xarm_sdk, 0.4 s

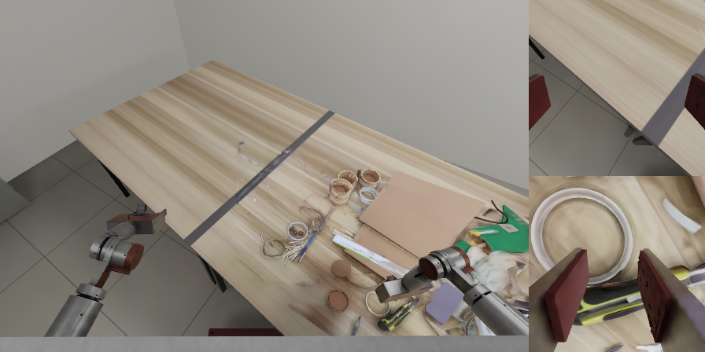R 307 -448 60, -1 0 -100, 19 -98 0, 30. L 558 421 241, 75 1 -66, 2 -100 1, 84. Base. Camera 65 1 1042, 64 0 -77, 0 -100 -1
right.set_servo_cartesian([307.1, -447.5, 59.6, 179.8, 0.5, 11.1])
right.set_gripper_position(307)
left.set_servo_cartesian([557.6, 420.7, 240.5, 179.4, -48.5, 1.5])
left.set_gripper_position(850)
base.move(0.0, 0.0, 0.0)

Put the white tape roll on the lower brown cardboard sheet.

right.set_servo_cartesian([316.5, -466.4, 62.5, 179.6, 0.1, 13.6])
right.set_gripper_position(313)
left.set_servo_cartesian([557.4, 421.0, 240.5, 179.4, -48.4, 1.5])
base.move(-0.1, 0.0, 0.0)
